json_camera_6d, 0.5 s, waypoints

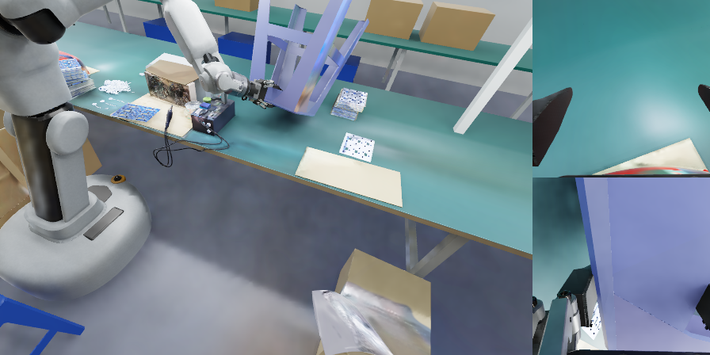R 48 -322 974, 72 -2 70, 32 -88 -36, 62. L -1030 -818 1272, 53 2 85, 73 51 -46, 98. Camera 590, 8 -72 -69
{"right": {"position": [0.048, -0.322, 0.974], "rotation": [-0.616, -0.480, 0.624, 0.322, -0.877, -0.356], "gripper": 0.062}, "left": {"position": [-1.030, -0.818, 1.272], "rotation": [0.444, -0.859, -0.254, 0.726, 0.511, -0.460], "gripper": 0.098}}

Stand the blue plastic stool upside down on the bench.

{"right": {"position": [0.045, -0.282, 1.016], "rotation": [-0.615, -0.482, 0.624, 0.331, -0.876, -0.351], "gripper": 0.093}, "left": {"position": [-1.030, -0.818, 1.272], "rotation": [0.444, -0.859, -0.254, 0.726, 0.511, -0.460], "gripper": 0.098}}
